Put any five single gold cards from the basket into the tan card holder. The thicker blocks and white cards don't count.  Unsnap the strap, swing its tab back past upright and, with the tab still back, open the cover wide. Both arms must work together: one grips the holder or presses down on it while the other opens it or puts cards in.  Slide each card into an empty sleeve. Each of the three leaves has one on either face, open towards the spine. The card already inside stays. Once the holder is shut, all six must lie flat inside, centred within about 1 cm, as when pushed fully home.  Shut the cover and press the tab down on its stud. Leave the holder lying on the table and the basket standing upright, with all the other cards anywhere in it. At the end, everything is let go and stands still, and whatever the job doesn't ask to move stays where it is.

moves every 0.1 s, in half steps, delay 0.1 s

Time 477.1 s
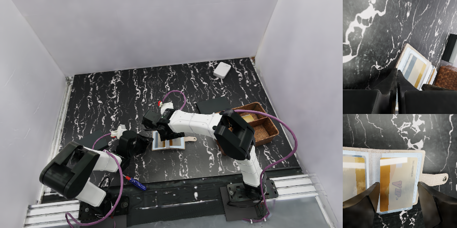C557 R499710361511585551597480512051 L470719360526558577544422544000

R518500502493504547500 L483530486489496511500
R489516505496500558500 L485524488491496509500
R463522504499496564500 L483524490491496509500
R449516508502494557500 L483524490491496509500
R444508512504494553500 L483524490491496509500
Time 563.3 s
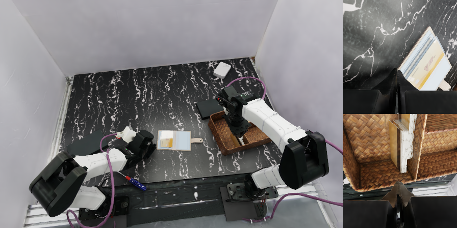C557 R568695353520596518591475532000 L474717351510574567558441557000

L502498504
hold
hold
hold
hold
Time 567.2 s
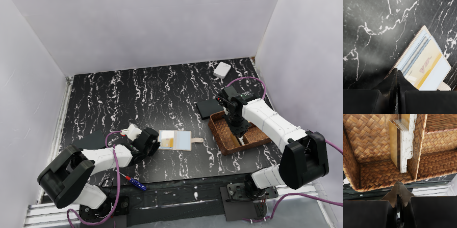C557 R568695353520596518591475532000 L478718353509575566560443556000

L501516494494502503500
L497518490491502505500
L495522487491502505500
L494524485489502507500
L494524483489504507500
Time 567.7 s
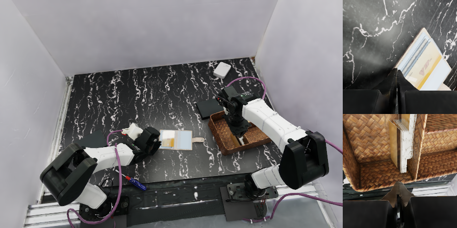C557 R568695353520596518591475532000 L479718354509575566560444556000

L492522485491502505500
L492522485491502505500
L492520485491502505500
L492520485491502505500
L492520485491502505500
L492520485491502505500
L492520485491502505500
L492520485491502505500
L492520485491502505500
L492520485491502505500
L492520485491502505500
L492520485491502505500
R503516506500500498500 L492520485491502505500
R507528511502500496500 L492520485491502505500
R509538513 L492520485491502505500
R509532511 L492520485491502505500
R508528515503500494500 L492520485491502505500
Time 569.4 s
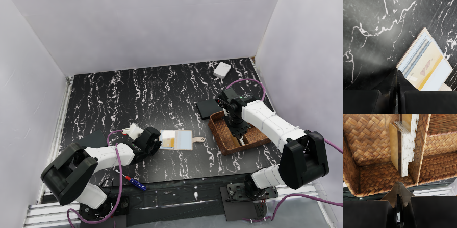C557 R569698353521596519591474531000 L479719354509575565561444556000

R506524517501500494500 L492520485491502505500
R508526515501500492500 L492520485491502505500
R509528513499500492500 L492520485491502505500
R509528511501500494500 L492520485491502505500
R509526511501500494500 L492520485491502505500
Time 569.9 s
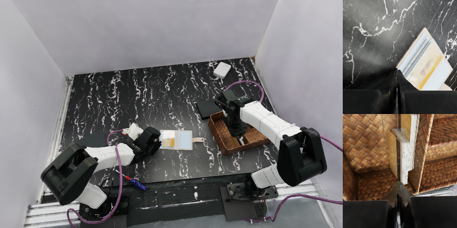C557 R569701354523595519591472531000 L479719354509575565561444556000

R509522511 L492520485491502505500
R507516509 L492520485491502505500
R507512507 L492520485491502505500
R506510505 L492520485491502505500
R506510503 L492520485491502505500
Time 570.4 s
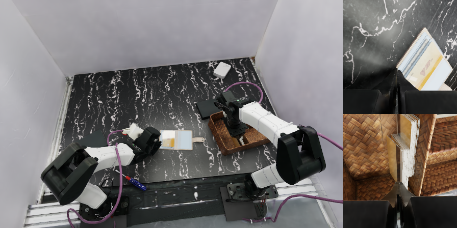C557 R569703356523595521591471530000 L479719354509575565561444556000

R506510501 L492520485491502505500
R506508501 L492520485491502505500
R504504500 L492520485491502505500
L492520485491502505500
L492520485491502505500
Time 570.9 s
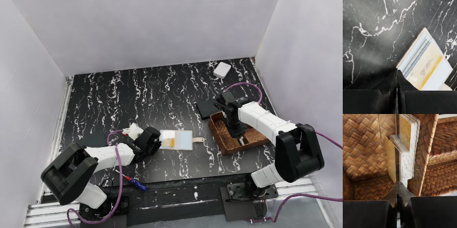C557 R570705356525595520590470531000 L479719354509575565561444556000

L492520485491502505500
L492520485491502505500
L492520485491502505500
L492520485491502505500
R502504500 L492520485491502505500
R504506502 L492520485491502505500
R504510502 L492520485491502505500
R504512502 L492520485491502505500
R504514502 L492520485491502505500
R504514502 L492520485491502505500
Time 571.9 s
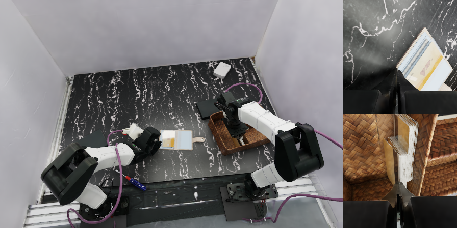C557 R571706356525595520590470531000 L479719354509575565561444556000

R504510502 L492520485491502505500
R502506502 L492520485491502505500
L492520485491502505500
L492520485491502505500
L492520485491502505500
L492520485491502505500
L492520485491502505500
L492520485491502505500
L492520485491502505500
L492520485491502505500
L492520485491502505500
L492520485491502505500
L492520485491502505500
R500506500 L492520485491502505500
R500508500 L492520485491502505500
R494508499 L492520485491502505500
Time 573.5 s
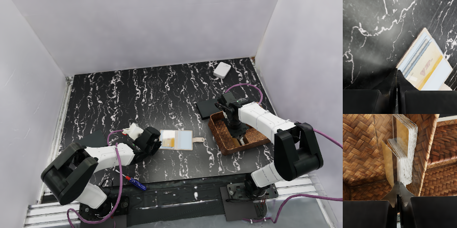C557 R572707356525595520590469531000 L479719354509575565561444556000

R486508496 L492520485491502505500
R481508494 L492520485491502505500
R477508493 L492520485491502505500
R473508491 L492520485491502505500
R467508490 L492520485491502505500
R467504488 L492520485491502505500
R469500489 L490520485491502505500
R475488489 L492520485491502505500
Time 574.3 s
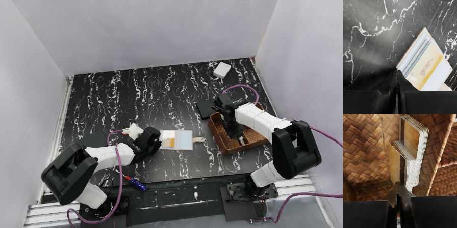C557 R569708356526594520589468532000 L479719354509575565561444556000

R477482489 L492520485491502505500
R479476490 L492520485491502505500
R481472490 L490520485491502505500
R483468490 L490520485491502505500
R483464492 L492520485491502505500
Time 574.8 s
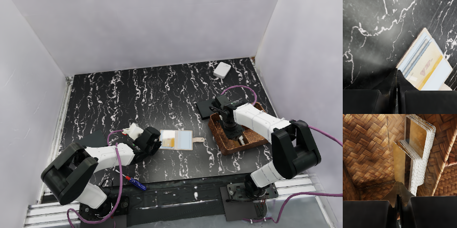C557 R568708355526594520590468531000 L479719354509575565561444556000

R483464494 L492520485491502505500
R483468494 L490520485491502505500
R485472494 L492520485491502505500
R485472494 L490520485491502505500
R485472494 L490520485491502505500
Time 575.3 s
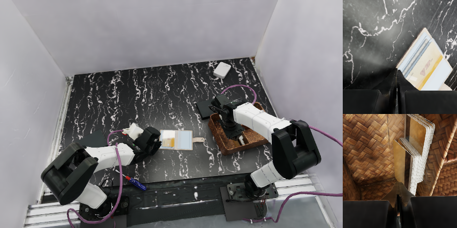C557 R567707355527594519590468531000 L479719354509575565561444556000

R485472494 L492520485491502505500
R486476496 L490520485491502505500
R492484495 L490520485491502505500
R499490494 L492520485491502505500
R500496496 L490520485491502507500
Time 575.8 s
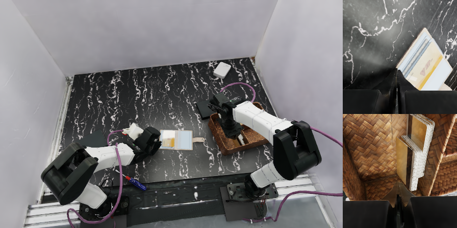C557 R565704355526595520590469531000 L479719354509575565561444556000

L490520485491502505500
L490520485491502505500
L490520485491502505500
L490520485491502505500
L492520485491502505500
R499514510 L490520485491502507500
R498530516 L490520485491502507500
R500542520 L490520485491502505500
R502552520 L490520485491502505500
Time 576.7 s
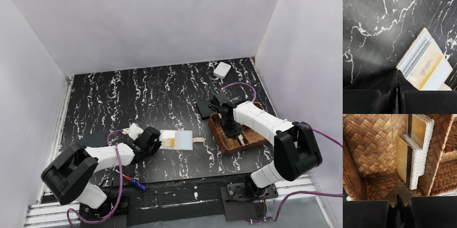C557 R565705356525595521591470530000 L479719354509575565561444556000

R507548511 L490520485491502505500
R514546504 L490520483491502507500
R516542500 L490520485491502507500
R518542498494498497500 L490520485491502505500
R522538498494498495500 L490520485491502505500
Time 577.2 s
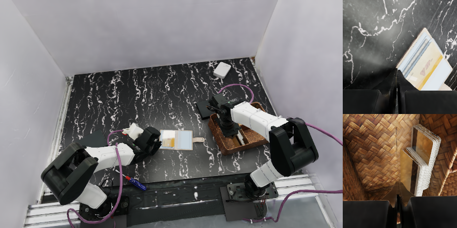C557 R564709358524595522591470530000 L479719354509575565561444556000

R524536499494498495500 L490520485491502507500
R526530499494500497500 L490520485491502507500
R528526499494500497500 L490520485491502507500
R528524497494500497500 L490520485491502505500
R527524497494498495500 L490520485491502505500
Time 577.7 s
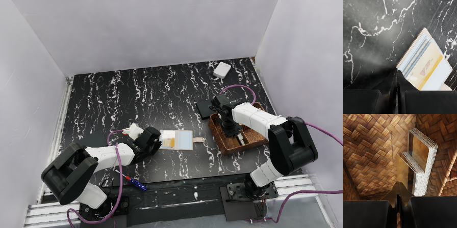C557 R567711359524595522591470529000 L479719354509575565561444556000

R521524492492498495500 L490520485491502507500
R517522492494498497500 L490520485491502507500
R515522492494498497500 L490520485491502507500
R515522492494500497500 L490520485491502507500
R515522492494500497500 L490520485491502505500
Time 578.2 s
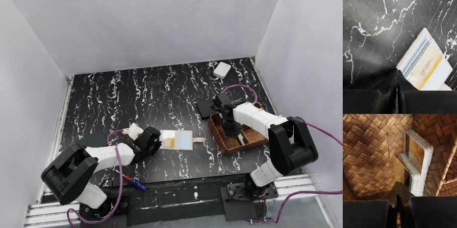C557 R568711359524595522590470530000 L480719354509575565561444556000

R513518491494500497500 L490520485491502505500
R507514495 L490520485491502505500
R502506498 L490520485491502505500
L490520485491502507500
L490520485491502507500
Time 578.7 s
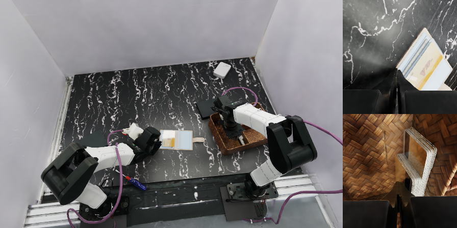C557 R569714358525595520590470531000 L480719354509575565561444556000

L490520485491502507500
L490520485491502507500
L490520485491502505500
R492496497498500504500 L490520485491502505500
R483494494497500508500 L490520485491502507500
R483478488497500506500 L490520483491502507500
R488460485 L490520485491502505500
R494442483 L490520485491502507500
R493424487 L490520485491502507500
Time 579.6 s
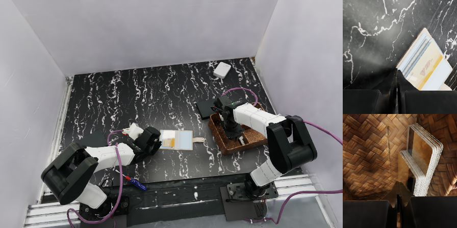C557 R569712356524596517590472532000 L480719354509575565561444556000

R499432492506502505500 L490520485491502507500
R505448492 L490520485491502505500
R511464491 L490520485491502507500
R509474493 L490520483491502507500
R508482499 L490520485491502507500
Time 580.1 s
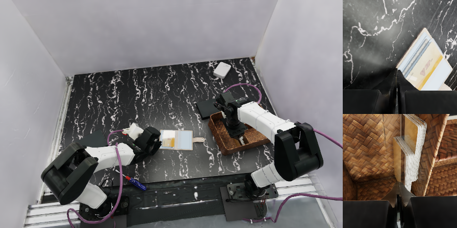C557 R570706355523596518591472531000 L480719354509575565561444556000

R504486504 L490520485491502507500
R503492506 L490520485491502507500
R501490506 L490520485491502505500
R499490506 L490520485491502507500
R497490506 L490520485491502507500
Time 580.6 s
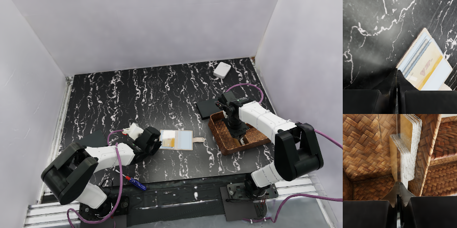C557 R571706355523596517591473532000 L480719354509575565561444556000

R497490506 L490520485491502507500
R497490506 L490520485491502507500
R497490506 L490520485491502507500
R498492504 L490520485491502507500
R498492504 L490520485491502507500
R500496504 L490520485491502507500
R500498504 L490520485491502507500
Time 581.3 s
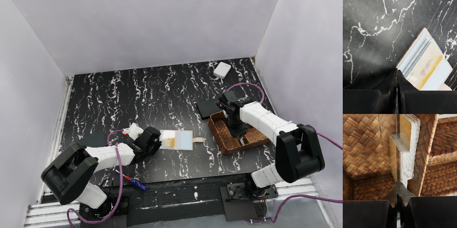C557 R571705355522596518591473531000 L480719354509575565561444556000

L490520485491502507500
L490520485491502507500
L490520485491502507500
R500502504 L490520485491502507500
R502506504 L490520483491502507500
R504510504 L490520483491502507500
R504514504 L490520485491502507500
R504518500 L490520485491502507500
R504522498 L490520485491502507500
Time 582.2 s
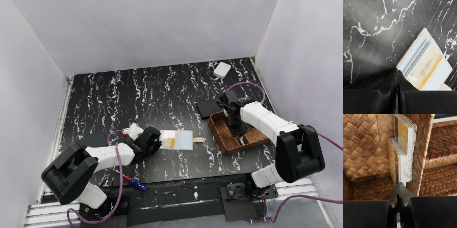C557 R571705357521596521591473531000 L480719354509575565561444556000

R505522494494500497500 L490520485491502507500
R505522490492500497500 L490520483491502507500
R506520487490500497500 L490520483491502507500
R506518485492500497500 L490520485491502507500
R506518487492500497500 L490520485491502507500
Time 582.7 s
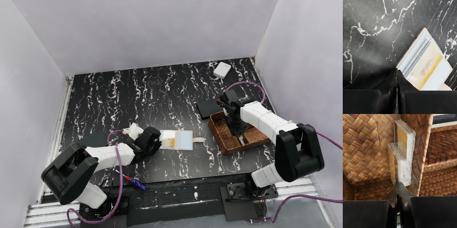C557 R571705358521595522591473530000 L480719354509575565561444556000

R506518485492500497500 L490520485491502507500
R506516487492500497500 L490520485491502507500
R505514489494500497500 L490520483491502507500
R503508492 L490520483491502507500
R503506492 L490520485491502507500
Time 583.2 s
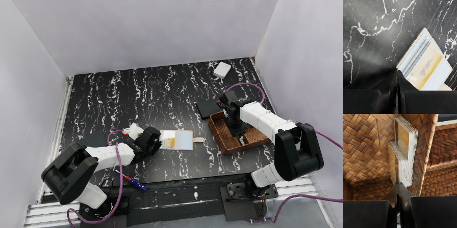C557 R571707357521596520591473531000 L480719354509575565561444556000

R503506492 L490520485491502507500
R503506492 L490520485491502507500
R503506492 L490520485491502507500
R503506492 L488522483491502507500
R503506492 L490520483491502507500
R503506492 L490520485491502507500
R503506492 L488520485491502507500
R503506492 L490520483491502507500
R497506492 L490520483491502507500
R489506489 L490520485491502507500
R483506486 L488520485491502507500
R480506484 L488520485491502507500
R476506483 L490520483491502507500
R474504483 L490520483491502507500
R476500483496504504500 L488522483491502507500
R478494483493504505500 L488520485491502507500
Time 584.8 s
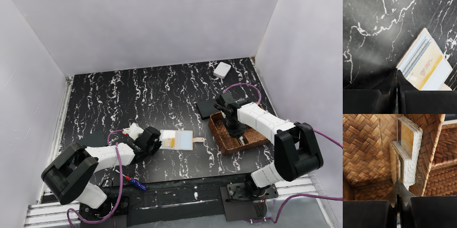C557 R570707357524595522590470532000 L480719354509575565561444556000

R479490486493504505500 L488520485491502507500
R481486486493504505500 L488520483491502507500
R481480486493502505500 L490520483491502507500
R481476488495502506500 L488520483491502507500
R483476490 L488520483491502507500
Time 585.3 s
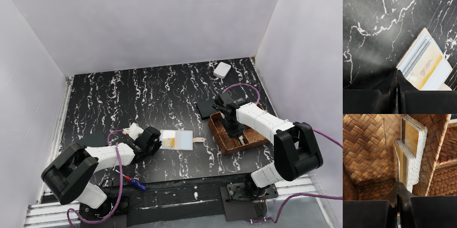C557 R568707356523595520591472531000 L480719354509575565561444556000

R485476494 L488520483491502507500
R485476504 L488520483491502507500
R485476508 L488520483491502507500
R485474510 L488520485491502507500
R487478511 L488520483491502507500
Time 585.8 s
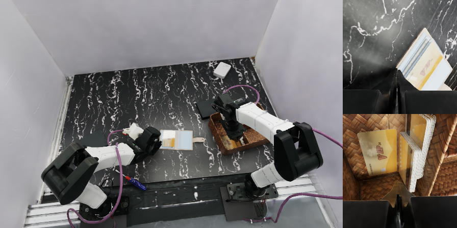C557 R568706354523596517591473532000 L480719354509575565561444556000

R491484507 L488520483491502507500
R496492502 L488520485491502507500
R500496498 L488522483491502507500
L488520485491502507500
R500496502 L488520483491502507500
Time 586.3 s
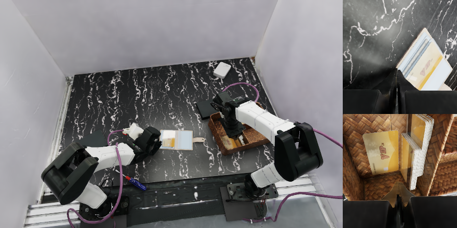C557 R566704354522596518591473531000 L480719354509575565561444556000

R500496502 L488520483491502507500
R500496502 L488520485491502507500
L488520483491502507500
L488520483491502507500
L488520483491502507500
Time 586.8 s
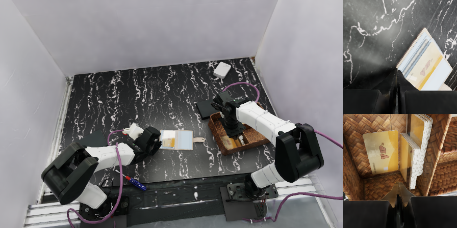C557 R566704354522596519591473531000 L480719354509575565561444556000

L488520485491502507500
R493480513500486504500 L488520485491502507500
R483460524499470508500 L488520483491502507500
R481456528498458514500 L488520483491502507500
R486466521496450514500 L488520483491502507500
R493482505494446513500 L488520483491502507500
